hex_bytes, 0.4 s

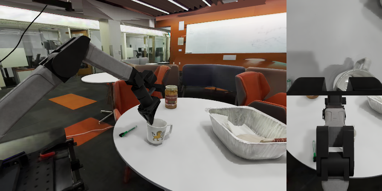R 23 337 616, 42 86 29, 67 -8 -74, 7. Camera 419, -1 31 95, 100 3 0

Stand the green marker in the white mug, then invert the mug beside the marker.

703A307727C4808816FFF
